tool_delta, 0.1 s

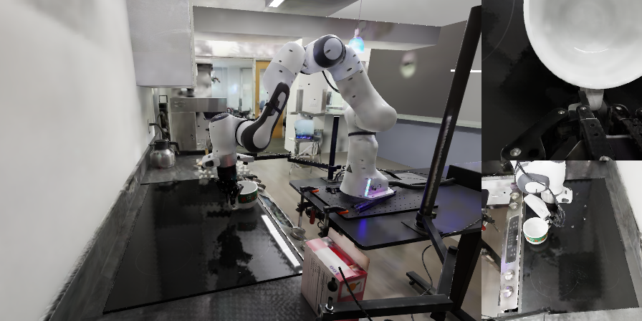R -40 420 841, 9 99 12, 77 0 -64, 17. Camera 479, 0 29 96, 100 0 0

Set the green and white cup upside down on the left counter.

R507501462499500500483
